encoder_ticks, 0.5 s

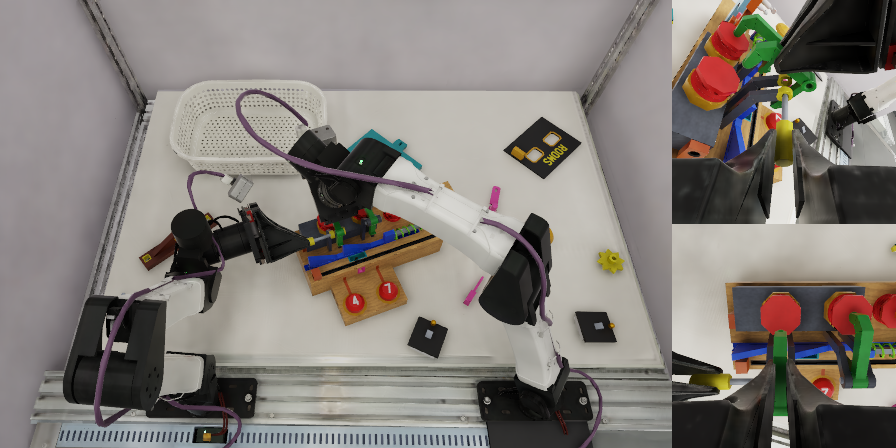R joints 56 118 121 -66 18 31, 290 66 189, 49 18 -85, 36 -93 1, 10. L joints -5 74 18 56 64 -44, 247 122 167, 37 -93 0, -66 -26 70, 13. Camera -182 46 958, 50 1 -86, 1 -100 -1
2684,3391,3422,1299,2256,2397,10,1993,2891,2252,2680,2775,1551,13

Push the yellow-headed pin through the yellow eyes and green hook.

2675,3394,3416,1332,2253,2384,0,1993,2891,2252,2680,2775,1551,0
